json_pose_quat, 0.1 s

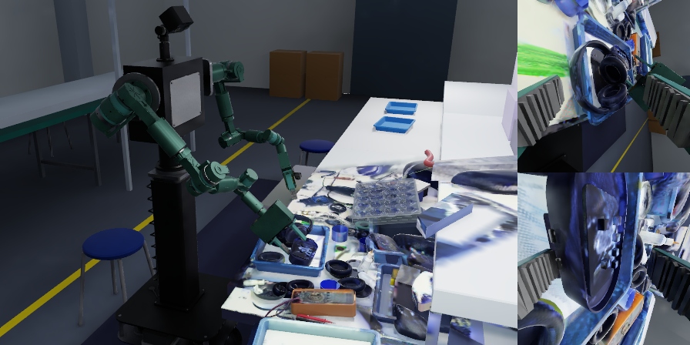R 513 -101 73, 75 4 -66, 66 4 75, 80. L 415 199 154, 45 -74 -50, -3 -57 82, 69. Camera 945 -1676 950, -32 88 -34, 94 34 0
{"right": {"position": [0.513, -0.101, 0.073], "rotation": [0.285, 0.624, 0.664, 0.297], "gripper": 0.080}, "left": {"position": [0.415, 0.199, 0.154], "rotation": [0.456, 0.859, 0.097, 0.212], "gripper": 0.069}}

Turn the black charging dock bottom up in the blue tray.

{"right": {"position": [0.496, -0.103, 0.091], "rotation": [0.253, 0.638, 0.677, 0.266]}, "left": {"gripper": 0.070}}
